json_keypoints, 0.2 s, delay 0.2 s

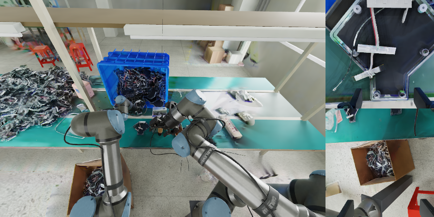R 322 -21 372, 0 55 -84, 1 -84 -55, 87. L 786 183 33, 39 -33 -86, 5 -93 37, 72. Camera -78 -48 967, 70 0 -71, 1 -100 1
{"right": {"points": [322.4, -86.5, 472.8, 321.8, 23.8, 401.4, 322.7, -65.9, 343.0]}, "left": {"points": [738.4, 222.5, 136.4, 787.9, 140.7, 50.5, 783.3, 225.9, 16.0]}}

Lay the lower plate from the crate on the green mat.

{"right": {"points": [322.4, -86.6, 473.0, 321.8, 23.8, 401.7, 322.7, -65.9, 343.2]}, "left": {"points": [742.2, 217.1, 127.9, 791.5, 136.4, 41.8, 788.0, 218.1, 8.5]}}
